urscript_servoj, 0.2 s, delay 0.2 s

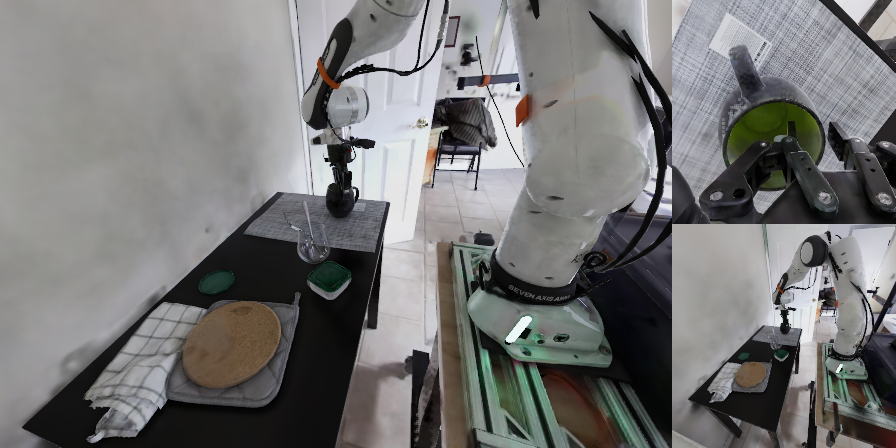R joints -24 24 -15 -116 12 128 -82, 433 -329 95, -12 15 -98, -56 80 20, 35. Camera 208 414 479, 28 -80 -54, -95 -30 -4
servoj([-0.4141, 0.4211, -0.2628, -2.0324, 0.2013, 2.2407, -1.4240])
rq_move(149)

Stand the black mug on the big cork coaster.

servoj([-0.4148, 0.4072, -0.2638, -2.0451, 0.2079, 2.2438, -1.4400])
rq_move(146)
